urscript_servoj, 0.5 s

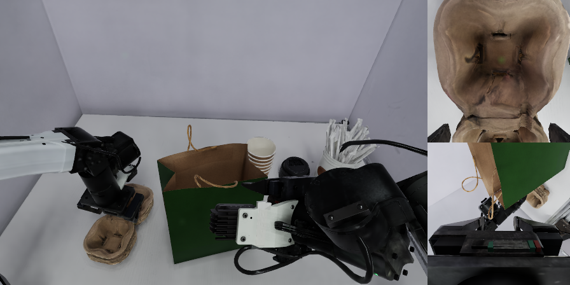R joints 92 75 79 -43 41 -35, 98 -44 346, 62 62 -48, -63 4 -77, 42. L joints -35 88 60 -56 -2 -23, 234 241 97, 10 -2 -99, -22 -98 0, 91. Camera -149 14 676, 75 -1 -66, 2 -100 3
servoj([1.6038, 1.3044, 1.3855, -0.7430, 0.7147, -0.6024]) # right
rq_move(139) # right
servoj([-0.6164, 1.5433, 1.0532, -0.9758, -0.0436, -0.4032]) # left
rq_move(3) # left

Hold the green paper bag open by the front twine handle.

rq_move(141) # right
servoj([-0.6154, 1.5604, 1.0049, -0.8852, -0.0443, -0.3934]) # left
rq_move(1) # left
